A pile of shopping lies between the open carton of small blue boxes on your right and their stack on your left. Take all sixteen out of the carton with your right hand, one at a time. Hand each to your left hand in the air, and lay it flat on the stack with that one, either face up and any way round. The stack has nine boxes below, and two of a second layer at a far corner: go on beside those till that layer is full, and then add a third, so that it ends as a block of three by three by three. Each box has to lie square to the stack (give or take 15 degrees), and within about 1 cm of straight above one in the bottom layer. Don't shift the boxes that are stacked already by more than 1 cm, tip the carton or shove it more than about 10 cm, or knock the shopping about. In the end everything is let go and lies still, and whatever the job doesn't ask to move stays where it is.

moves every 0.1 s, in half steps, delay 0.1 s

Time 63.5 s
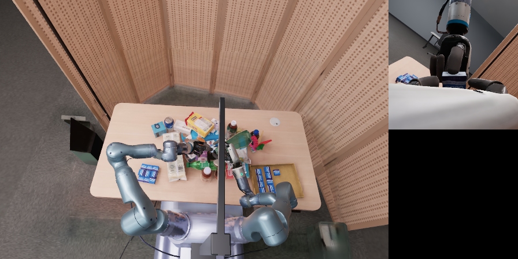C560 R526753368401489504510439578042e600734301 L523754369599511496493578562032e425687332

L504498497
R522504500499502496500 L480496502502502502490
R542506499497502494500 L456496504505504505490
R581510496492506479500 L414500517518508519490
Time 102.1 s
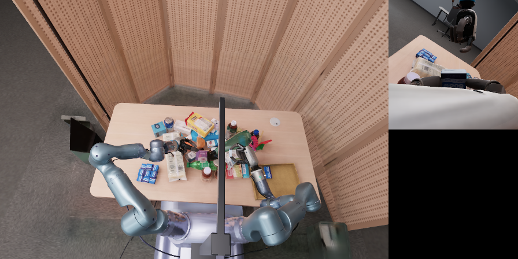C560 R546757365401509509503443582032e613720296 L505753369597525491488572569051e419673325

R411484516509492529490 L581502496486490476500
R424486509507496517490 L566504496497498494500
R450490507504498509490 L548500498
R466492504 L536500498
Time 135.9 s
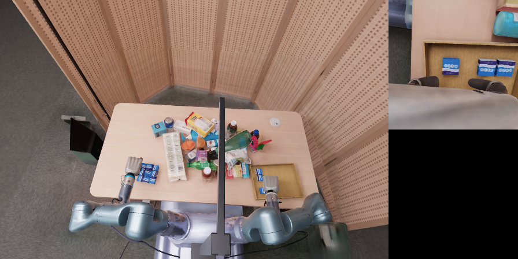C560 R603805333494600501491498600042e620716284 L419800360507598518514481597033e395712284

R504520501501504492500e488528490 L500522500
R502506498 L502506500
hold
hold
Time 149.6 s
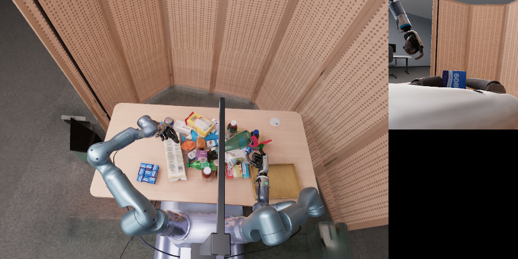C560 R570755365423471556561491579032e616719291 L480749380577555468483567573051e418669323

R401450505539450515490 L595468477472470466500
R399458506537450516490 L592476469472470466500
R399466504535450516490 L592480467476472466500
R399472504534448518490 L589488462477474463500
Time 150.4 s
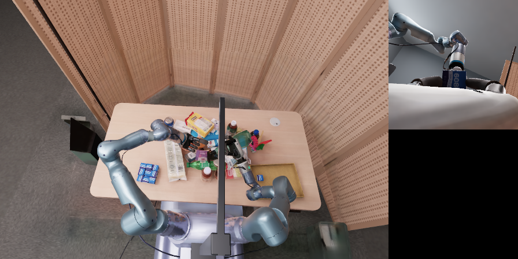C560 R532742368423439478508458590032e597731307 L517740370600505496497592540051e423675329

R464494500 L538502487
R486496500 L517502495
R496498501 L506500499
hold
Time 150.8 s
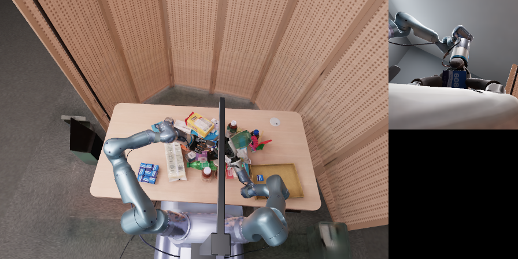C560 R526741368425439475506455589032e592733309 L524740368600504495498592540051e427676331

hold
hold
hold
L500502500500500500460
L500502500500500500460
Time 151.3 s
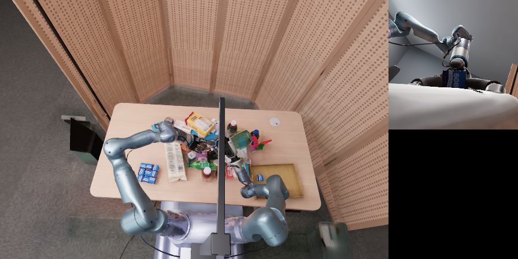C560 R526741368425439475506455589031e592733309 L524740368600504495498592540043e427676331

L500500500500500500483
L500500500500500500485
L500500500500500500485
L500500500500500500485
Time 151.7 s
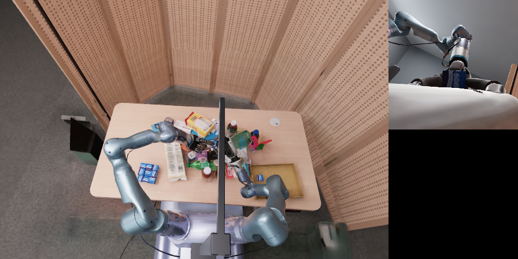C560 R526741368425439475506455589031e592733309 L524740368600504495498592540032e427676331

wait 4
R500500500500500500524
R500500500500500500524
R500500500500500500512
R500502500498498500505
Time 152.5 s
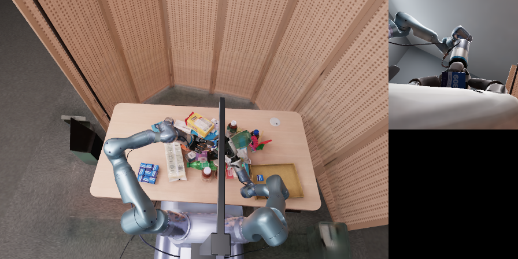C560 R526741368425439475506455589042e592733309 L524740368600504495498592540032e427676331

hold
hold
hold
R522502498499502494500 L480500502502500502490
R544504496498502490500 L460500505505502503490
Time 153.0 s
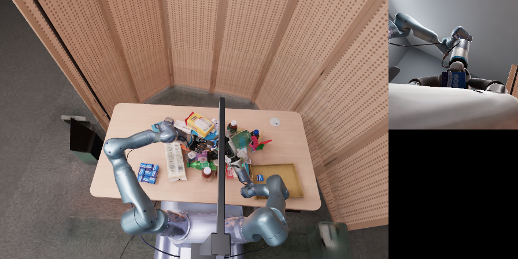C560 R526741368425439475506456589042e594732308 L523740368600504495498592540032e427675331

R574510495497506470500 L426502519517510517490
R588514491496510452500 L406504529527516528490
R598518491495512448500 L393510537532516531490
R593522488493512448500 L391516538532516533490
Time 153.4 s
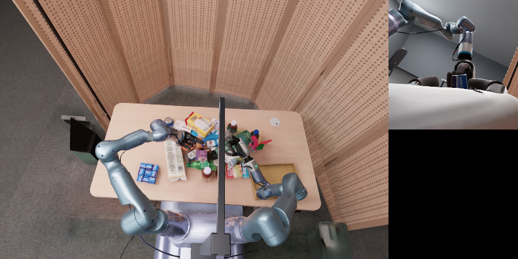C560 R541743367410460480499457590043e607719306 L508741372597519487490584554032e421673327

R591528486493512448500 L390522534533516535490
R589530484493512448500 L389526530535518534490
R586536481491512449500 L388532520533520535490
R584538481491512449500 L387538514533518535490
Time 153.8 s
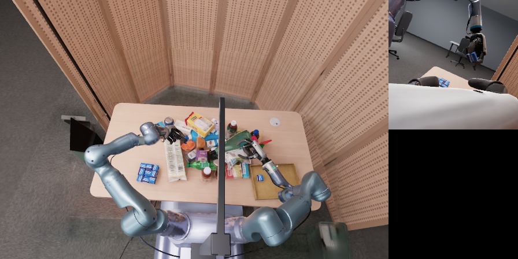C560 R559749364401497489491462592043e617700301 L486746379587547482481564574032e414670320

R582544481493512448500 L388544500531518535490
R580548482493512450500 L390550487531520535490
R576554480493512450500 L394556472531522535490
R574556481493512448500 L397562459529522536490
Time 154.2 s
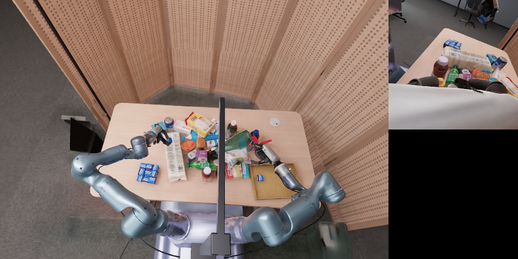C560 R574757360405531495486470594043e620688297 L466754380572568485478542588032e408669313

R568560482491512451500 L405568448529520536490
R564564483491514451500 L410574441529520536490
R556568482493514450500 L423578432526520534490
R550572483494514452500e506518497 L430578427526518534490
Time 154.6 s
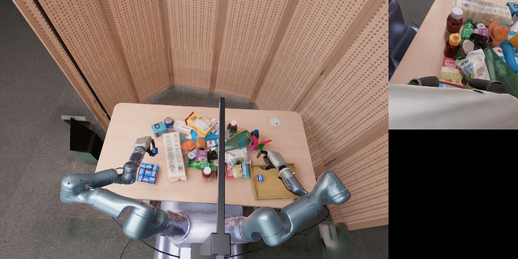C560 R590772356428570501483481597043e620683295 L444769370545589494487513598032e396684296

R542578484492514455500 L442580427524518530490
R536582485492514455500 L449584430521518529490
R528584489494514454500 L456588435522518531490
R519586493494514454500 L464592437521518529490
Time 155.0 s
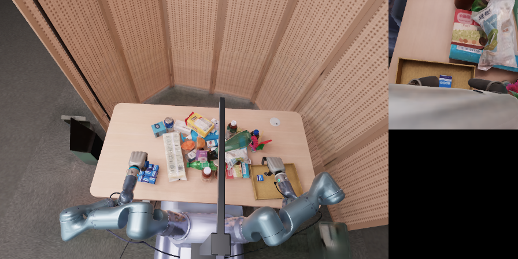C560 R600789353461592502485492599043e619692298 L431785357523597507501492600032e393704274

R511586494494514456500 L477590451519516525490
R508586497496514456500 L481588463517516527490
R502566498498510468500 L493562483511512518490
R493546497499508482500 L501544492506508511490
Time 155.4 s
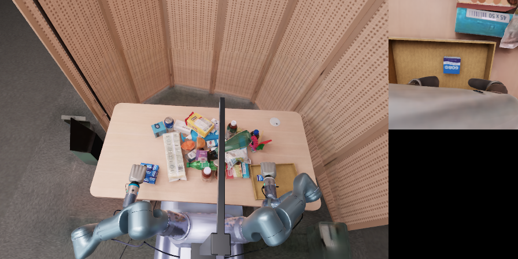C560 R603806352494600500492499600043e613712303 L426802348506598518515481597032e399718262

R500520502501504492500 L502518502505504503490
R498506500 L502506502
hold
hold
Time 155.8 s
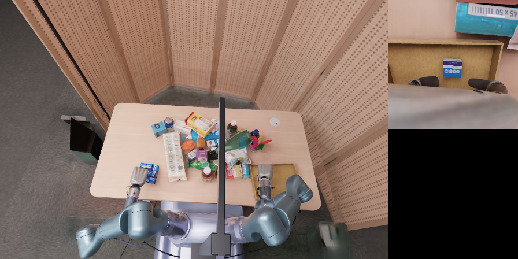C560 R603811352500600500494500600043e609719304 L426806347504598520518480596032e401722263

hold
R500518500 L500510500
R500536500 L500522502
R497550494 L502536500
R497554494 L504540499
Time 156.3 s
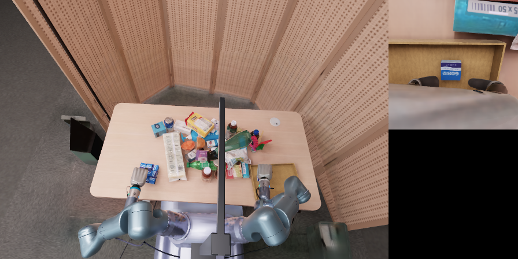C560 R603815353500600501494499600043e607722303 L426809348504598520518479596032e402724264

R497542494 L504530501
R497528494 L507518503
R500514498 L507508505
R498510498 L507504505
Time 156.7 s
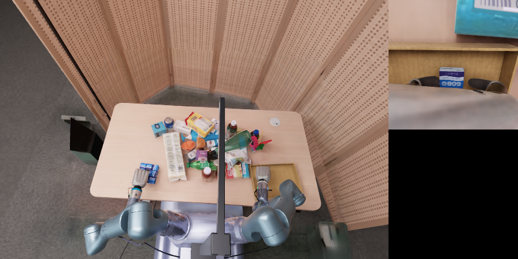C560 R603822352500600500494500600043e605728302 L427815348504598520518479596032e404728266

R498506498 L505502503
R499504496
R500502498
hold
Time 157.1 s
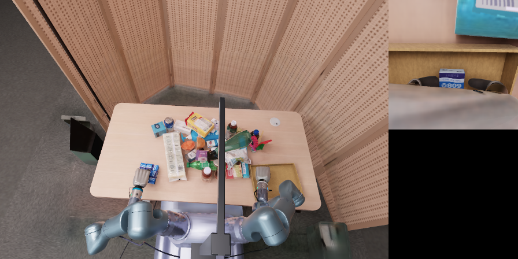C560 R603823352500600500494500600043e604729302 L427815348504598520518479596032e405729266

hold
R498502498498502500466 L500500500500500502532
R500500498498502500466 L500498500500500500532
R498500500500500502485 L500476500497498496517
R500500502500500500485 L500454502497498494505
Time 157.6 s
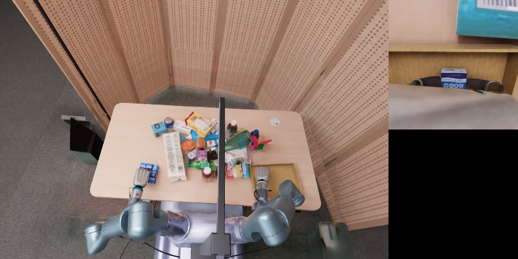C560 R603823352500600500494500600032e604728302 L428814348504598520518480596050e404728266

R502478500500500500485 L506420509490498488500
R498458500 L513396514480498481500
R497422509503496520490 L530382529477496474500
R493398507505492540490 L541386535475494472500
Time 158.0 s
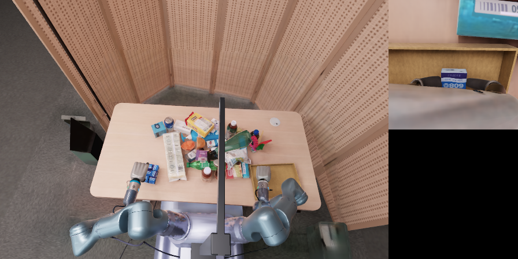C560 R601817352495600499494500600032e608722302 L430797351514598511514487598051e396713267

R494386511507488541490 L563390546472490470500
R479390508508488545490 L570398549472488470500
R465394510510488545490 L586406550470486469500
R459398511510488545490 L593410553470486469500
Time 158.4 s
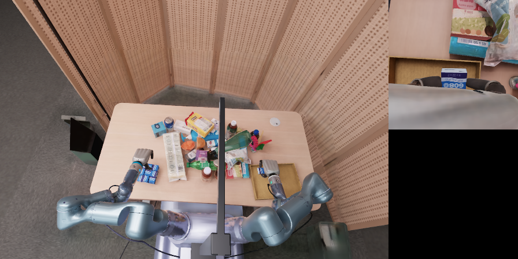C560 R597794354461592504489491599032e618700300 L443777360537593493504506600051e393691286

R444406516512490545490 L602420547470484467500
R438412519514490544490 L603432543470482467500
R424422520514490546490 L605444532470480467500
R423430522516492544490 L608452526472478466500
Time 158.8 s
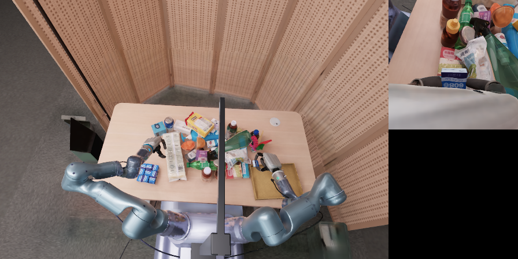C560 R585775357431572508488478597032e620689296 L463762369561577480495529595051e403671307

R411440524518492546490 L606464516471478464500
R407448523520492545490 L605470508471476464500
R404456521521492547490 L604480500469476465500
R402460519521492547490 L601484496471476464500
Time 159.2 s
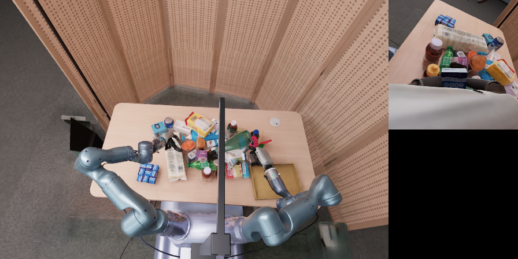C560 R566763362411544511493462592032e620697296 L485755372582554478489551585051e414666318

R400468518522492545490 L596490493471474462500
R397472516524490546490 L595494487473476464500
R399478514524490544490 L591500486473476464500
R399480512524490542490 L591502484473476464500
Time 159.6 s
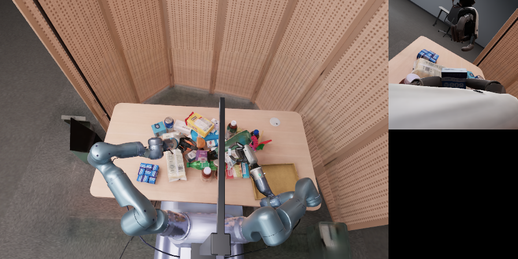C560 R546757366401510509502447585032e613717300 L505752371596525488490570571051e419671325

R414482507517492529490 L579506486484486478500
R428486505511496518490 L573508487494498491500
R452490504506498509490e468530502 L554504493
R466494502 L537504493
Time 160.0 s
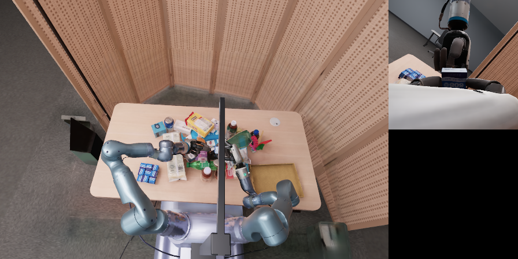C560 R529754368401490504509439579032e601732302 L520753369599510496495578562051e425679331

R486496502 L516504499
R494498499 L506502499
hold
hold
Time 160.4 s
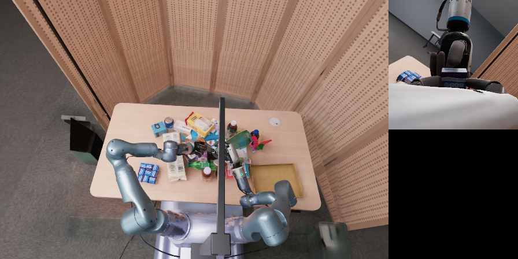C560 R526754368401490504509439579032e599733302 L524753368599510495495578562051e428681333

hold
L500500500500500502460
L500500500500500500460
L498500500500500500483
L498502500500500500485
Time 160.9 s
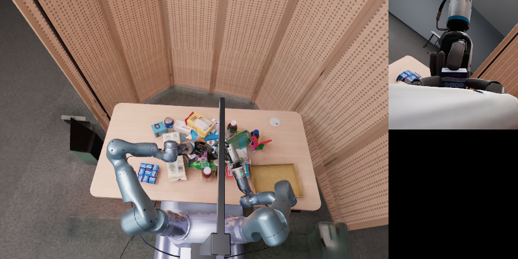C560 R526754368401490504510439579032e599733302 L524753368599510495495578562032e428680333

L498502500500500500485
L498502500500500500485
R500498500500500500540
R500498500500500500540
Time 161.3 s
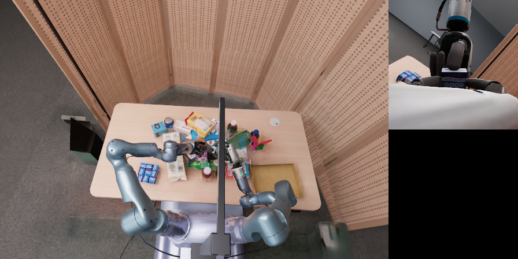C560 R526754368401490504510439579036e599733302 L524753368599510495495578562032e428681333

R500500500500500500540
R502502502500500500540
R502502502500500498528
R500502500500502498512
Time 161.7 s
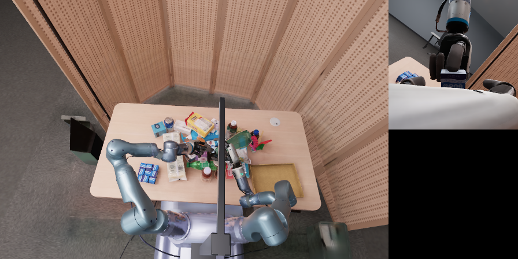C560 R526754368401489504510439579088e599733302 L524753368599510495495578562032e428681333

R500502500500500500505
hold
hold
hold
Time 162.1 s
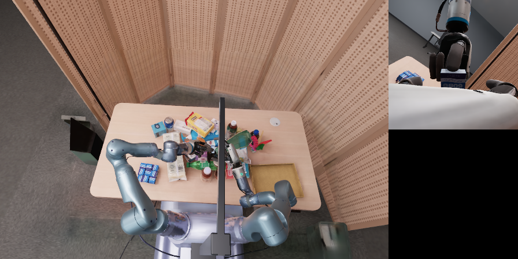C560 R526754368401490504510439579093e599733302 L524753368599510495495578562032e427680333

R516502499 L476496502503500504490
R534502498 L454494506505502507490
R571502500 L413496513518508521490
R595498497 L385498518528514532490
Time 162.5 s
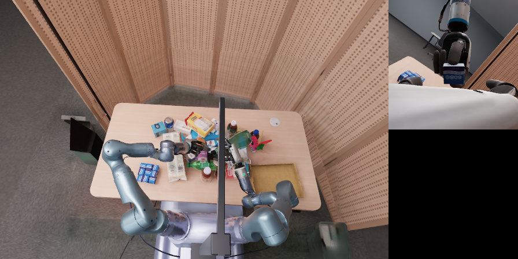C560 R531754367401489503510439579093e602732301 L517753369599515493493575566032e424678330

R611494497 L366504524533516539490
R613490494 L364506524534516541490
R599488497 L361514517532516541490
R581488496 L359518509532516541490
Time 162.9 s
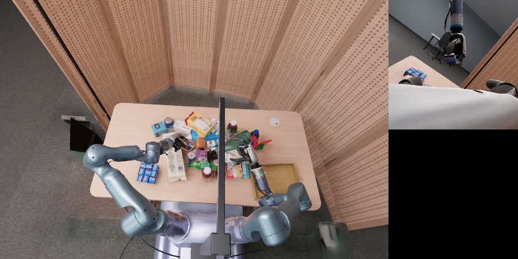C560 R553752367401489504510439579093e610725297 L491754373589544488485554583032e415669320

R554492496 L359528497532518543490
R538496497 L360534490532518543490
R516498497 L362544476530516543490
R506500499 L362550468528516544490
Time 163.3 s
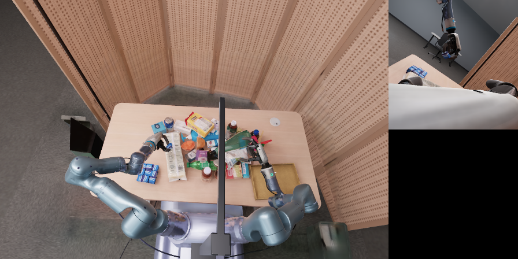C560 R563750366401489504510439579093e614722295 L462760373569572491484527595032e404670308

L374560453528518542490
L381566446528518542490
L393578436523516541490
L397584435523516541490
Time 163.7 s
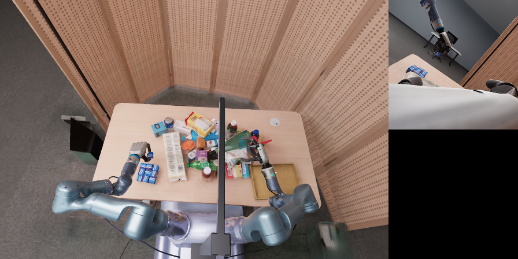C560 R563750366401490504510439579093e614721295 L437772364542591501494502600032e394683290

L413600434523518539490
L428612436523518539490
L454608449520516533490
L476600466517514527490
